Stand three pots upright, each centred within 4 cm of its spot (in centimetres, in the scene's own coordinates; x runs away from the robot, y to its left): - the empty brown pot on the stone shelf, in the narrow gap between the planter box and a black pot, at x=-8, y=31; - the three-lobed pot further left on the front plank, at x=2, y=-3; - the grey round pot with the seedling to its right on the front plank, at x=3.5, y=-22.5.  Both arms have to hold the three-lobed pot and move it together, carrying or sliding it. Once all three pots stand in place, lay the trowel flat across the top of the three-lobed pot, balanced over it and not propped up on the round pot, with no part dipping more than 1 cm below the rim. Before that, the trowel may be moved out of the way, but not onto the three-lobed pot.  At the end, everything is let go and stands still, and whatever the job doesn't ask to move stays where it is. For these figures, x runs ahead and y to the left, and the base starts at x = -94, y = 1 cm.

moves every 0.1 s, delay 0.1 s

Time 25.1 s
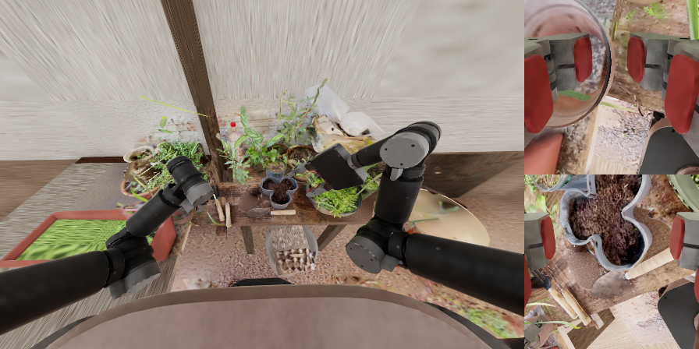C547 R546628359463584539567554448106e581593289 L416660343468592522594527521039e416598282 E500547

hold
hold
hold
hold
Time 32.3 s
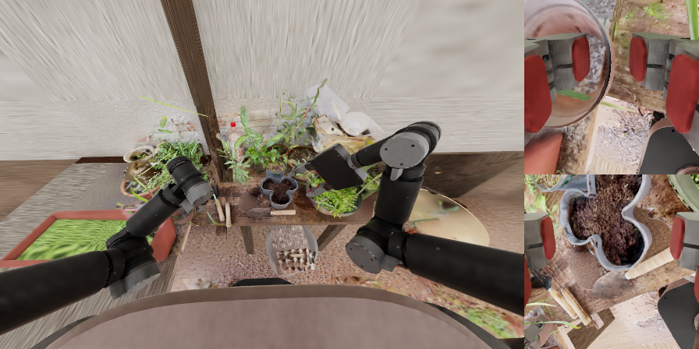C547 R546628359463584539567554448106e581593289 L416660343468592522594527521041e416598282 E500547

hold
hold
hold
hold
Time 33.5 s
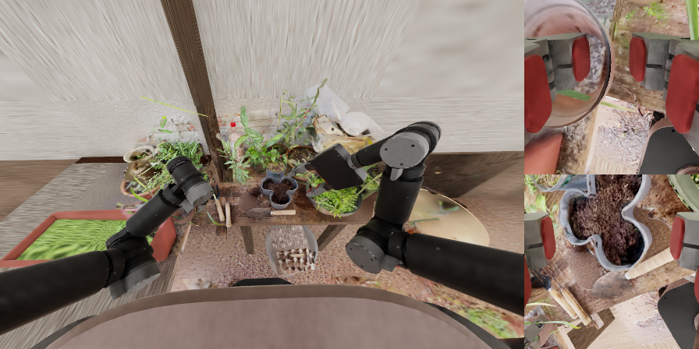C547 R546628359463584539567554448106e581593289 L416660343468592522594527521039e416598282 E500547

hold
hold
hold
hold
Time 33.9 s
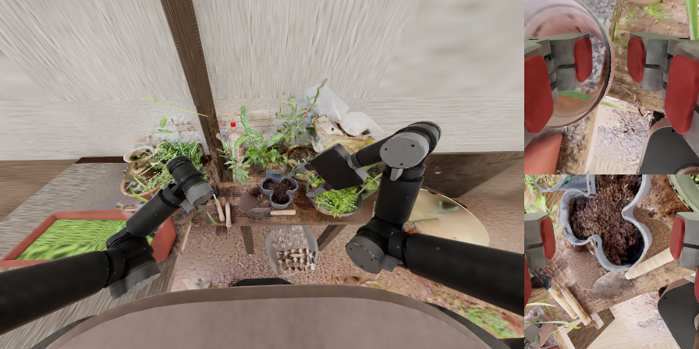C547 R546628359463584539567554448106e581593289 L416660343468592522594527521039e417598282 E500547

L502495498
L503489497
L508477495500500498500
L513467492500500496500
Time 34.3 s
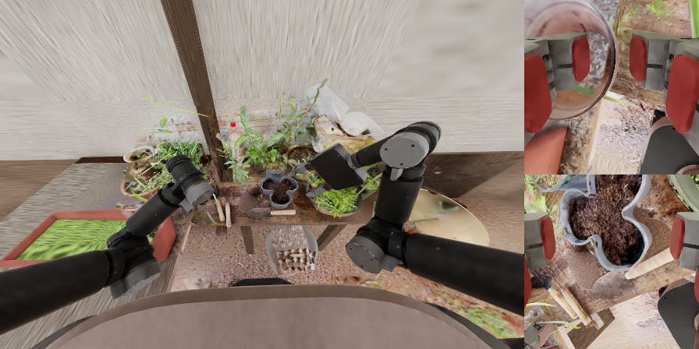C547 R546628359463584539567554448106e581593289 L417657342468592522594528521041e418596283 E500547

L528466495501501490500
L540469497502502485500
L550483503502502483500
L557496509502502482500e501495503
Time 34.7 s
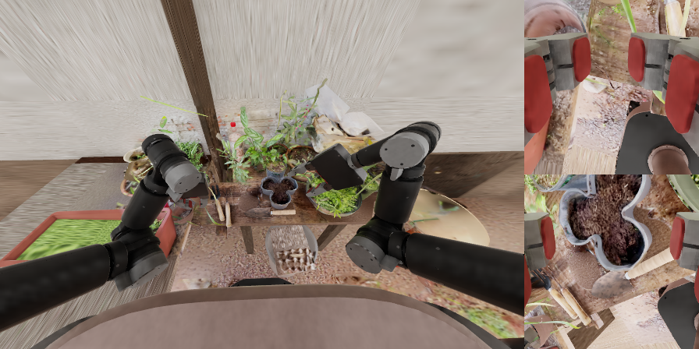C547 R546628359463584539567554448106e581593289 L427645340480595523597515520039e422591285 E500547

L558507512501502484500e496499502
L555514515500502487500
L555517515500502488500
L556517515501502487500
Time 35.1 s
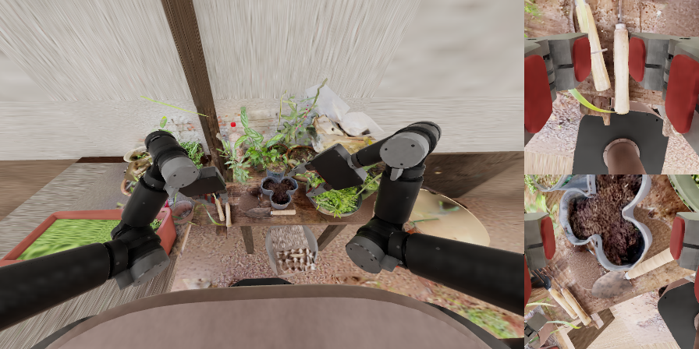C547 R546628359463584539567554448106e581593289 L454647348506596527598489516040e423590285 E500547

L555517515500501487493e495503500
L555518515500501487500e493501503
L552517516501502488509
L553517515501502488500
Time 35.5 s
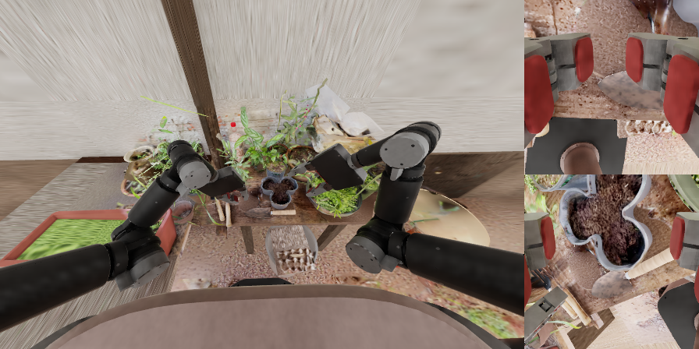C547 R546628359463584539567554448106e581593289 L478654355526592528594469514030e423591285 E500547

L547516512500501489505
L541513510500501491500e498496504
L527509507500501494500e493494507
L514506506500501497500
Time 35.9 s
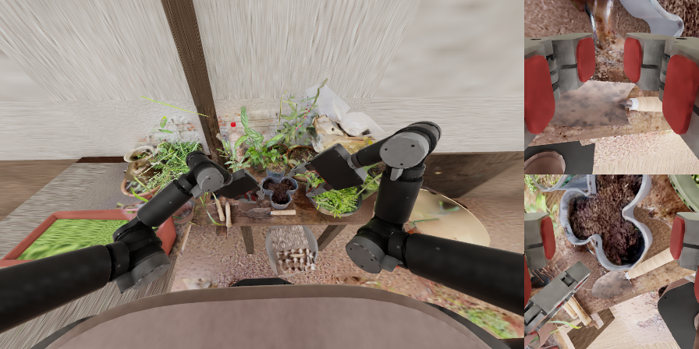C547 R546628359463584539567554448106e581593289 L498660360541587528589455511031e424591285 E500547

L505503502
L501501500500500500505
L500500500
hold
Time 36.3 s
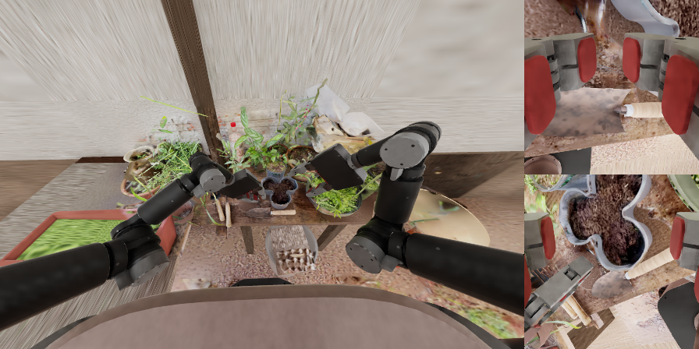C547 R546628359463584539567554448106e581593289 L500661362542586528588454511030e423590286 E500547

hold
hold
hold
hold
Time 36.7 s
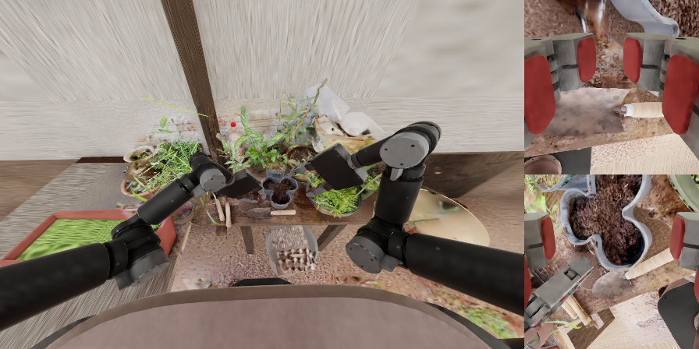C547 R546628359463584539567554448106e581593289 L500661362542586528588454511031e423590286 E500547

hold
hold
hold
hold
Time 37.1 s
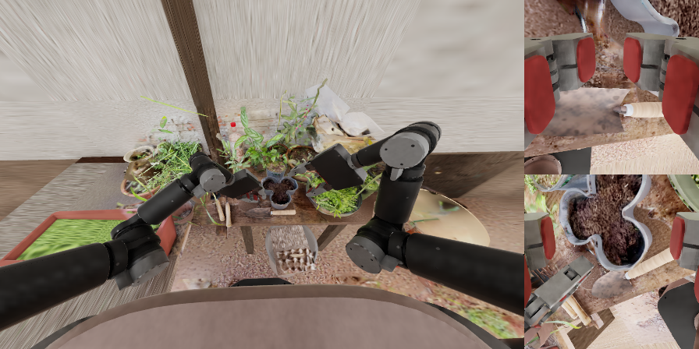C547 R546628359463584539567554448106e581593289 L500661362542586528588454511028e423590286 E500547

L500501500500500500505
hold
hold
hold
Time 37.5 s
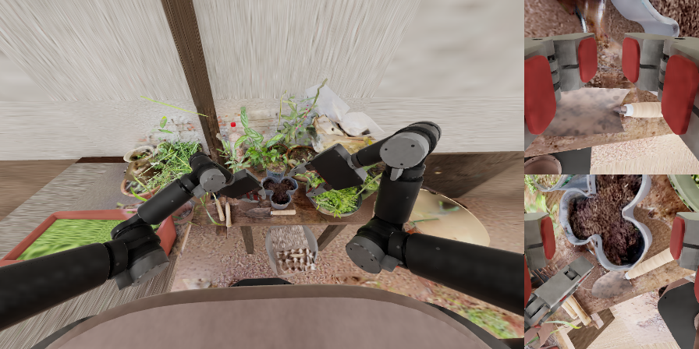C547 R546628359463584539567554448106e581593289 L500661362542586528588454511030e423590286 E500547

hold
hold
hold
hold
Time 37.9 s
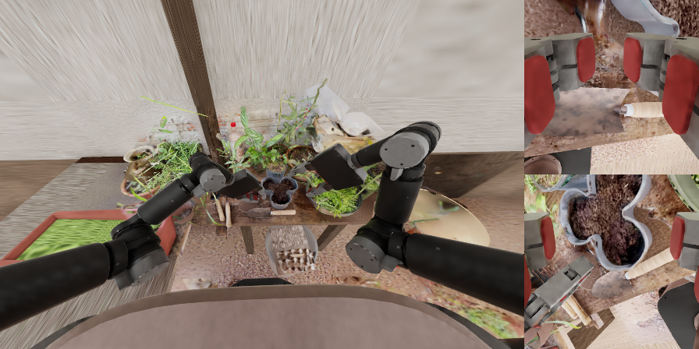C547 R546628359463584539567554448106e581593289 L500661362542586528588454511028e423590286 E500547

hold
hold
hold
L501500500500500500505
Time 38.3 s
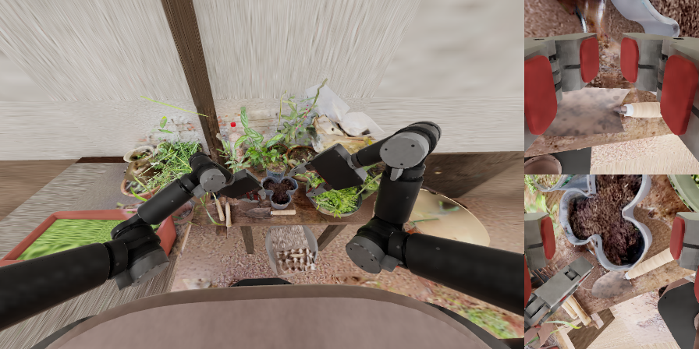C547 R546628359463584539567554448106e581593289 L500661362542586528588454511028e423590286 E500547

hold
hold
L500500500500500500505
hold
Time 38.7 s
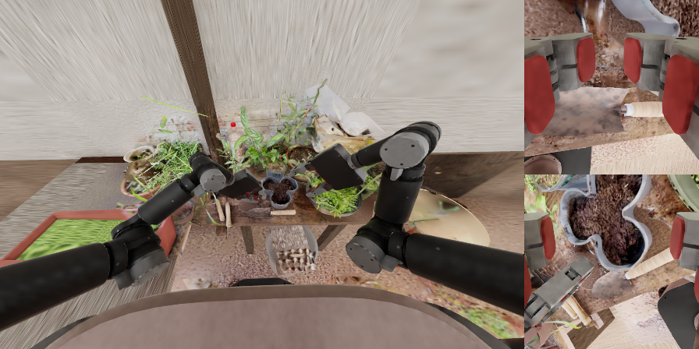C547 R546628359463584539567554448106e581593289 L500661362542587528588454511030e423590286 E500547

hold
hold
hold
hold
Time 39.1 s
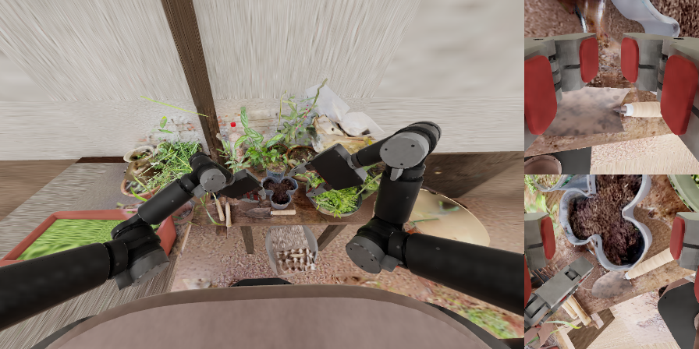C547 R546628359463584539567554448106e581593289 L500661362542587528588454511029e423590286 E500547

hold
hold
L500501500500500500505
hold
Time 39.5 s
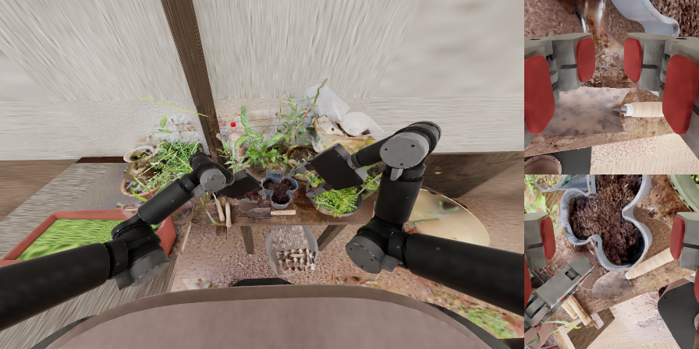C547 R546628359463584539567554448106e581593289 L500661362542587528588454511030e423590286 E500547

hold
hold
hold
hold
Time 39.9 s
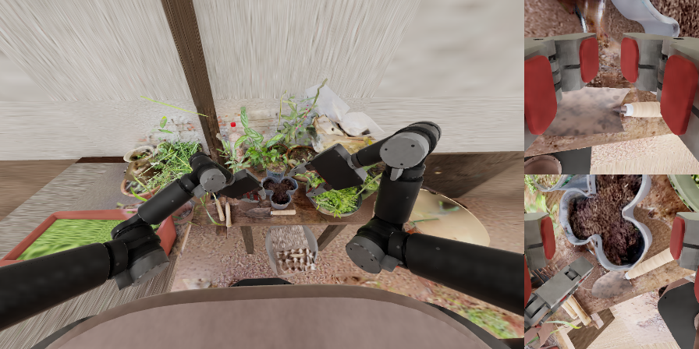C547 R546628359463584539567554448106e581593289 L500661362542587528588454511028e423590286 E500547

hold
hold
L500500500500500500505
hold
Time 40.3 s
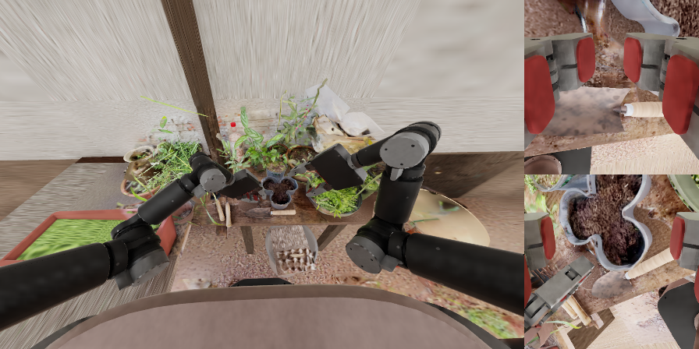C547 R546628359463584539567554448106e581593289 L500661362542587528588454511030e423590286 E500547

hold
hold
hold
hold
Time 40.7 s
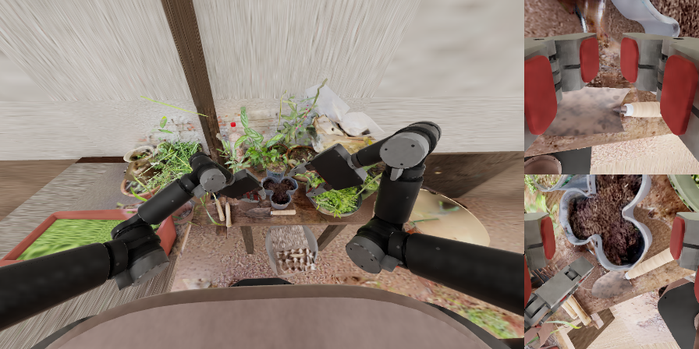C547 R546628359463584539567554448106e581593289 L500661362542587528588454511028e423590286 E500547

hold
hold
L500500500500500500506
hold
